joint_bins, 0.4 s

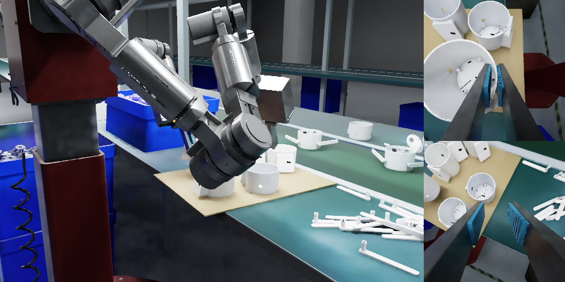R joints 134 -68 47 122 38 -105 -143, 379 -259 164, 44 24 -87, 42 -91 -4, 32. L joints -112 -98 152 -102 -27 88 20, 323 -13 97, 2 -52 -85, -100 2 -4, 7. Camera -183 -924 389, 51 82 -25, 85 -53 0

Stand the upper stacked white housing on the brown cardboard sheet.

128 128 128 128 128 128 128 109 135 129 129 135 133 118 134 0
